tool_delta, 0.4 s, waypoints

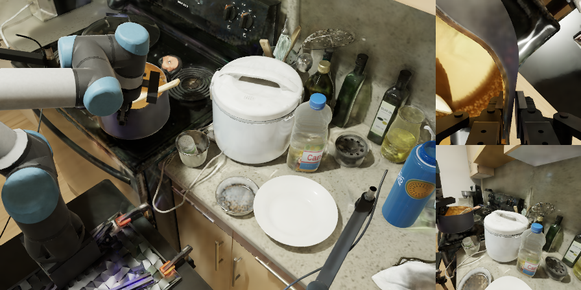R -263 776 801, -26 96 8, 1 9 -100, 7. Camera 925, 0 74 67, 100 0 0

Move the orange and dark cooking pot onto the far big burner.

R516350503514505553493
